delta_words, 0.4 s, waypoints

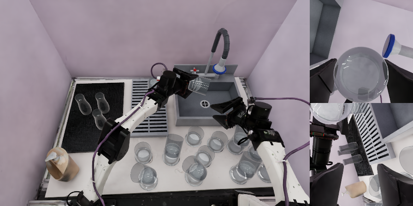R 274 686 435, -44 43 79, 36 89 -29, 54. L 194 684 601, 69 27 67, 10 -95 28, 70. Camera 934, 1 82 57, 100 -1 0

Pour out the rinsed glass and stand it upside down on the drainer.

R left 18 down 37 near 58 tipnear 8 ccw 5 tipright 4 close 18 L left 5 away 3 tipaway 12 ccw 3 tipleft 17 close 41
